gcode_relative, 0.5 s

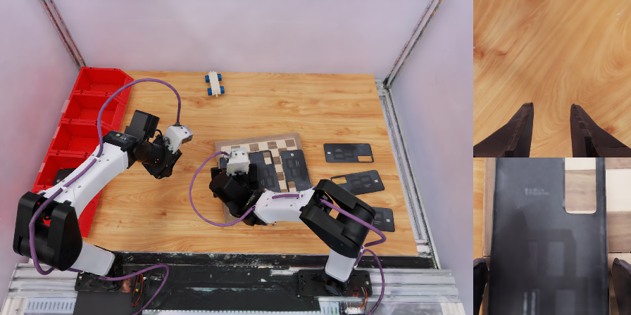R 295 -20 44, 85 11 -51, 13 -99 0, 82. L 294 177 109, 31 -38 -87, -75 -67 3, 24. Camera -157 -26 992, 49 0 -87, 2 -100 1

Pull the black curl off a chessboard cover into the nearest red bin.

T1 G91 G1 X-0.4 Y-0.4 Z0.5 A-0.4 B0.0 C0.0 S69.1
T2 G91 G1 X26.3 Y-54.2 Z-4.2 A0.2 B-0.4 C-8.9 S23.3
